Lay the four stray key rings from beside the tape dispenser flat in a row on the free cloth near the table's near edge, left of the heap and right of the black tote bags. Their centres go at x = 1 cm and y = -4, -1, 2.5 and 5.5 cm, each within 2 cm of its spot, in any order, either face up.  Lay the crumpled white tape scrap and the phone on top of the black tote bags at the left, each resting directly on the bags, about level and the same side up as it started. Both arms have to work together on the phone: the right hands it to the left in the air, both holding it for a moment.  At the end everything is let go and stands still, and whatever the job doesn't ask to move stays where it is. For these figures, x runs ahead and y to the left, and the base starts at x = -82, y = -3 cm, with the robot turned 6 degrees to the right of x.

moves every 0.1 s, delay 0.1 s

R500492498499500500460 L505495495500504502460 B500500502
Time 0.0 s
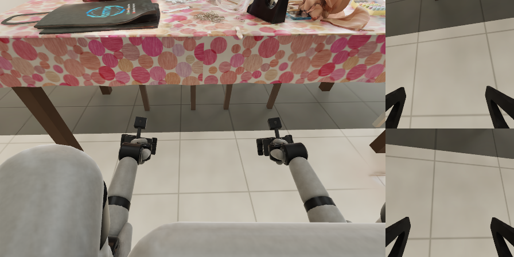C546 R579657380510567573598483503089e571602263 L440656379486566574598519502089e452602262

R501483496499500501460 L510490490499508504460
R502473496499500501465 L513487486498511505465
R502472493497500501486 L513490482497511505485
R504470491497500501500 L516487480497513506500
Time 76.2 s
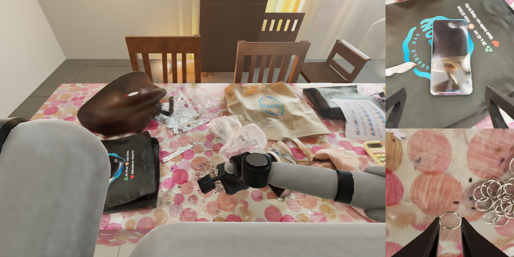C546 R525654320501600499466502594023e592572276 L407637320523569568595499469088e406527248

R463498490
R462498494
R464498498
R462498499
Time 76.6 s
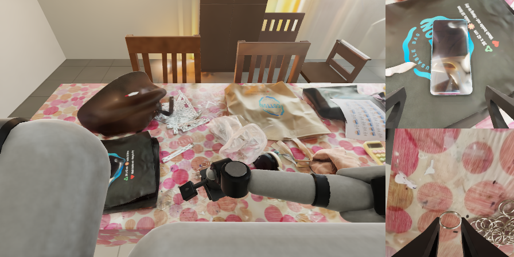C546 R511653315501600498465502594023e583576279 L407637320523569568595499469088e406527248

R462498499
R462497499501498501500
R462497499
R462497498
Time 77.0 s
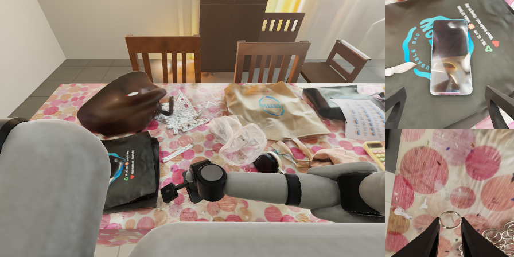C546 R497653314500600498463502593023e572579283 L407637320523569568595499469088e406527248

R462497498e466500511
R462500497e466500509
R462501500
R470509502
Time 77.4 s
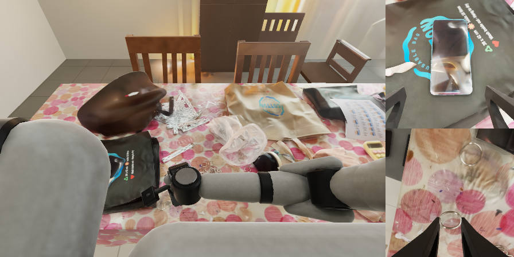C546 R483654313501600498464502593023e560581285 L407637320523569568595499469088e406527248

R478518500
R489519501
R494515501
R495508505
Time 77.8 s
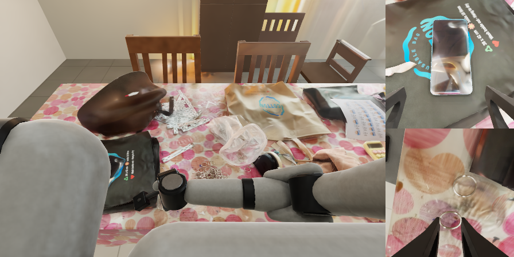C546 R480661311502600497464503593023e554584284 L407637320523569568595499469088e406527248

R494504505502499501500
R496501505502499501514
R496499505502499501513
R496499505502499501508
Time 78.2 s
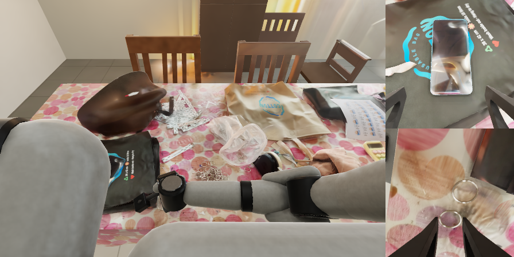C546 R480662311502600497463503593035e554584284 L407637320523569568595499469088e406527248

R496498504
R496499504
R496498505
R497489503
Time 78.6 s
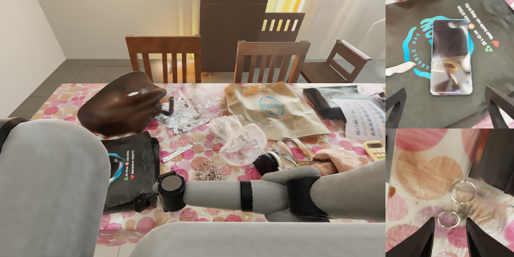C546 R479662312501600498462502593035e554584284 L407637320523569568595499469088e406527248

R499480502
R509475503501500499500
R519476504
R534488505500501496500
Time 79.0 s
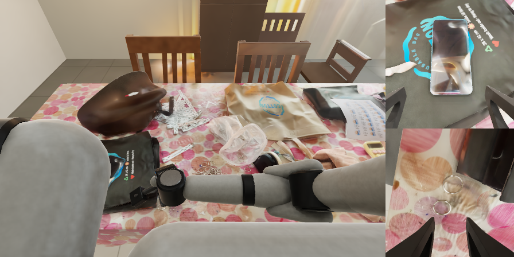C546 R481652315500600501462499592035e558580287 L407637320523569568595499469088e406527248

R541498506501502495500
R543503505500502494500e525485505
R541503505500501494500e524484504
R539499509502501496500
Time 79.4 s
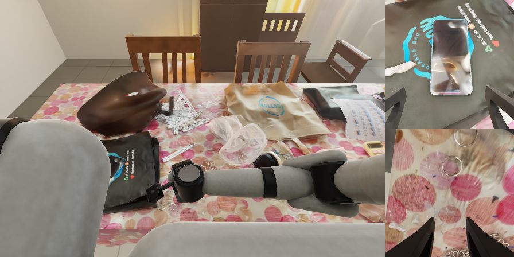C546 R495653316506600501463502593035e566576288 L407637320523569568595499469088e406527248

R538499509502501496500
R540501508502501495500
R539500508502501496500
R537499508501500496500
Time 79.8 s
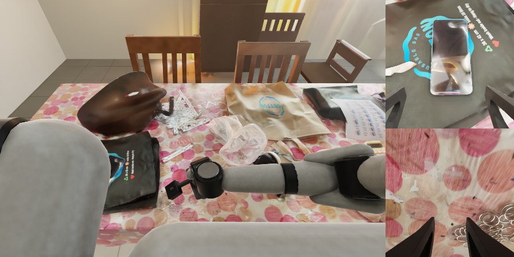C546 R509653319511599504465500594035e575572287 L407637320523569568595499469088e406527248

R538500508501501496500
R538500507501501496500
R538500507501501496500
R539499508502501496500
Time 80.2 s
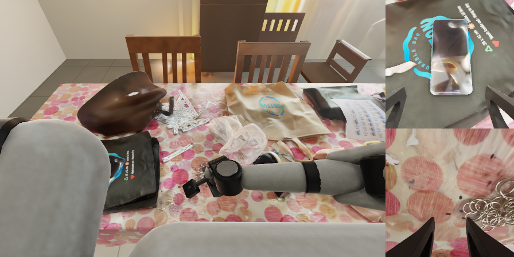C546 R523654322517598505465501594035e584568285 L407637320523569568595499469088e406527248

R538499509502501496500
R538499508501501496500
R537499508501501497500
R537498508501501497500
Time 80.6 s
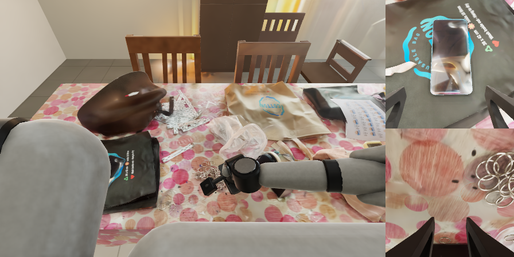C546 R538654325522597507466501594035e591563282 L407637320523569568595499469088e406527248

R538499507501501496500
R538499507501501496500
R535499507501501497500
R524498505
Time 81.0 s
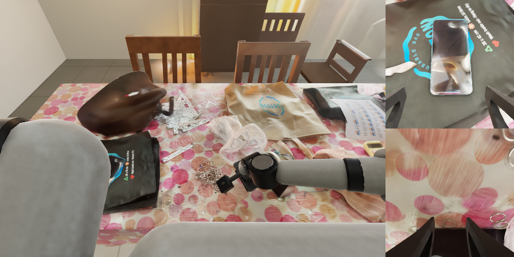C546 R551654328527596508467501594035e596559280 L407637320523569568595499469088e406527248

R520501504501501498500e504492499
R518504504e503494500
R519504505501500498500
R517504501500501498500
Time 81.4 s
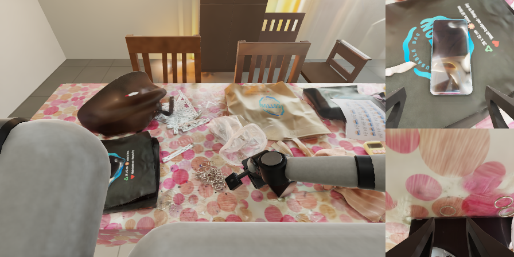C546 R558655330528595510467500594035e598557278 L407637320523569568595499469088e406527248

R511502500
R506505500
R505507500
R505508499
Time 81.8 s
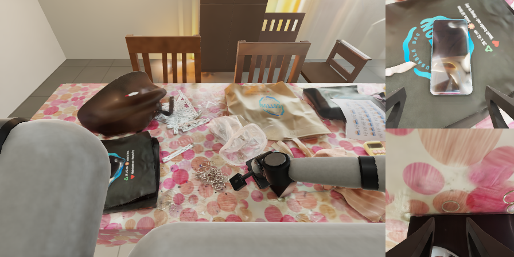C546 R561656330530595510467500595035e599557278 L407637320523569568595499469088e406527248

R503508499
R503508500
R502508500
R499505499
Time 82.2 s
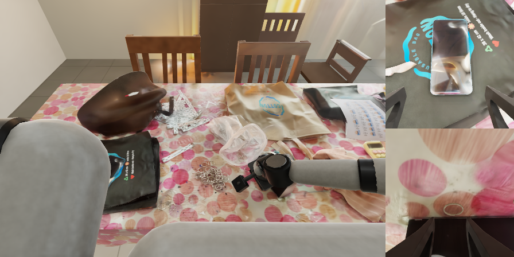C546 R563659330530595510468500595035e598558278 L407637320523569568595499469088e406527248

R499502499
hold
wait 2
R501504502
R502508504
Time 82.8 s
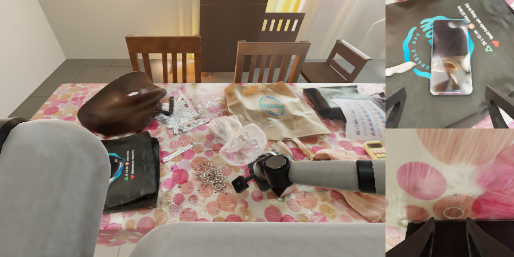C546 R563660331530595510467500594035e598559278 L407637320523569568595499469088e406527248

R503508503
R501507501
R499506500
R499505500
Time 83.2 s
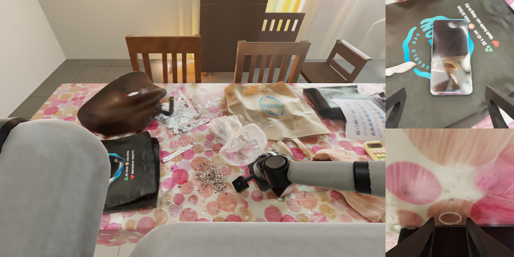C546 R564662332530595510468500595035e598561278 L407637320523569568595499469088e406527248

R499504499500499500493
R499504499500499500493
R499501497500499500494
R499501498
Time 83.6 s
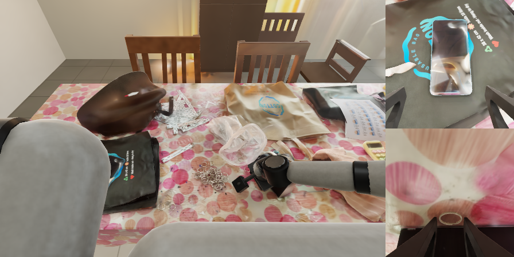C546 R564662332530595509468501595029e597561278 L407637320523569568595499469088e406527248

R499501499500500501489
R499501499500500501490
R499501498500499500494
R500500498500499500495
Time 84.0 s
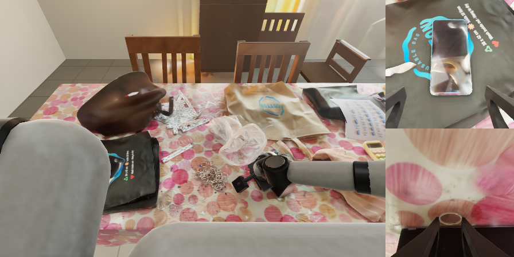C546 R564662332529595509468501595024e598560278 L407637320523569568595499469088e406527248

R498490497500500500495
R496481497500500500505
R496477497
R498476498
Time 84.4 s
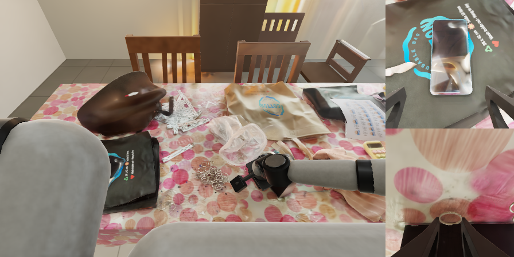C546 R560656331528595511466499594024e599558278 L407637320523569568595499469088e406527248

R501486497
R503494497
R505499496
R504499496
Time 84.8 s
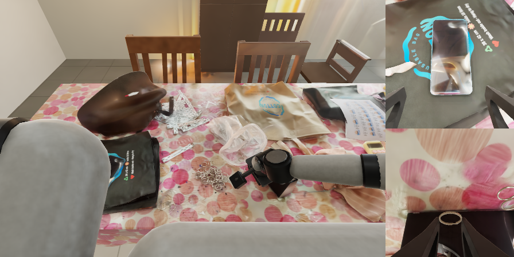C546 R560654331528595511466499594024e599556278 L407637320523569568595499469088e406527248

R503499497
R503499497
R502499498
R502500498
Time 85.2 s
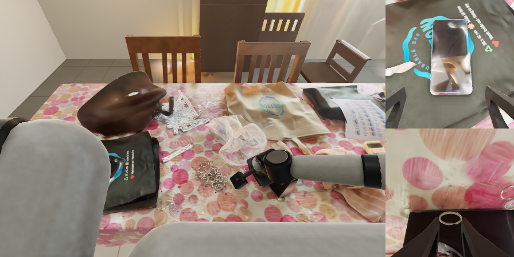C546 R561654331529595510467500594024e599556278 L407637320523569568595499469088e406527248

R501500499
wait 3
R491499497
R483499494500500501500
R471500492500498503500
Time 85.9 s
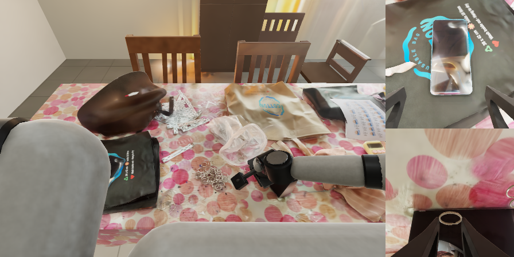C546 R558654328529595509468501595024e598557279 L407637320523569568595499469088e406527248

R463499492500498503500
R463499490499498503500
R462500489499498503500
R463499491500498503500
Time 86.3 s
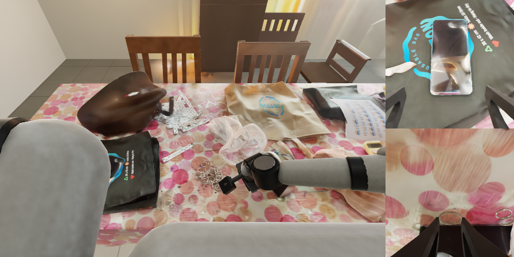C546 R547653325527596508467501594024e594559281 L407637320523569568595499469088e406527248

R462500489500498503500
R462500490500498503500
R462499491500498503500
R462499492500498503500
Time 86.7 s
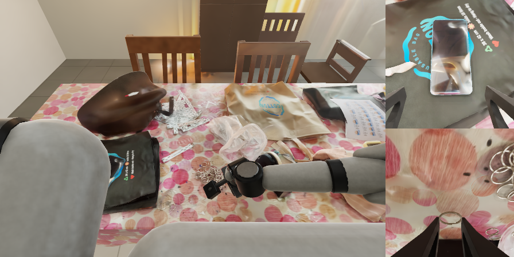C546 R532653320522597508465501594024e587564284 L407637320523569568595499469088e406527248

R463499493500499503500
R464500493500499502500
R463500494500498502500
R462500495499498503500
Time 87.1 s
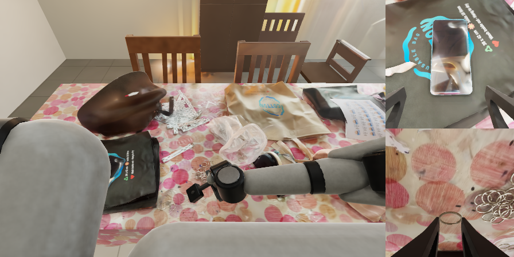C546 R518653317520598507464501593024e579567288 L407637320523569568595499469088e406527248

R462499497500499503500
R463498497500499503500
R462498496500499503500
R462499496500499503500
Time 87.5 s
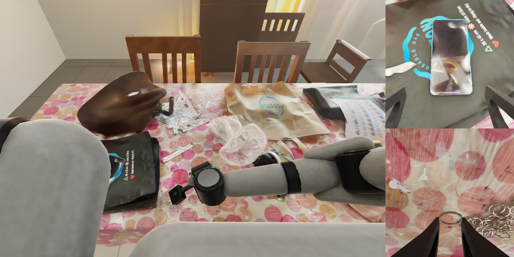C546 R505652316516598506464500593024e569571290 L407637320523569568595499469088e406527248

R462499496500498503500
R462500496499498503500
R463502497e470505503
R471512498e474508499
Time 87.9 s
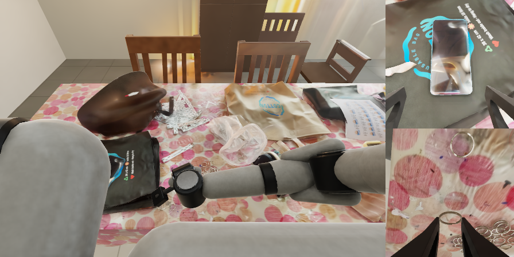C546 R492653315514599505463501593024e560574290 L407637320523569568595499469088e406527248

R479519498
R489520498
R494515499
R495509502
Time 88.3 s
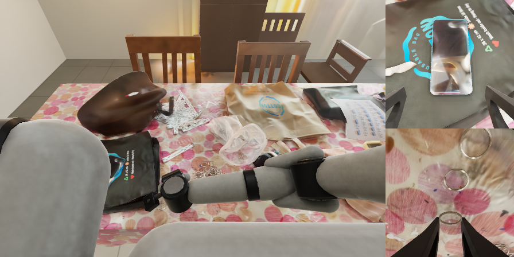C546 R490661313515599504463502593024e555577289 L407637320523569568595499469088e406527248

R493505502
R494502503501499502514
R495500503501499502512
R496499504501500502508
